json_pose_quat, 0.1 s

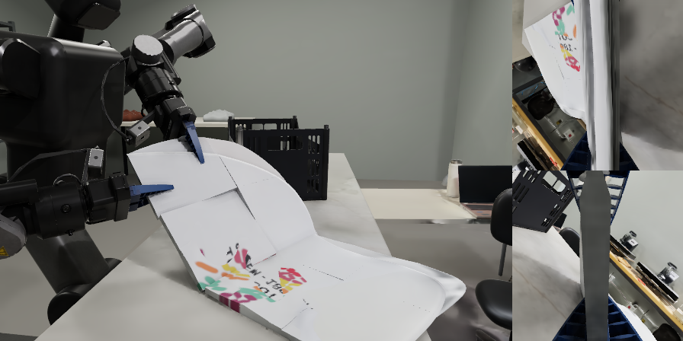R 311 -174 142, 76 64 6, 45 -60 67, 10. L 356 -92 189, 56 -38 -74, -45 61 -65, 10. Camera 590 -854 337, -14 97 -21, 99 15 0
{"right": {"position": [0.311, -0.174, 0.142], "rotation": [0.012, 0.518, 0.449, 0.728], "gripper": 0.010}, "left": {"position": [0.356, -0.092, 0.189], "rotation": [0.209, -0.326, 0.873, -0.296], "gripper": 0.010}}

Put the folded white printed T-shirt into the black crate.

{"right": {"position": [0.299, -0.185, 0.142], "rotation": [0.011, 0.515, 0.446, 0.732], "gripper": 0.050}, "left": {"position": [0.355, -0.094, 0.189], "gripper": 0.000}}
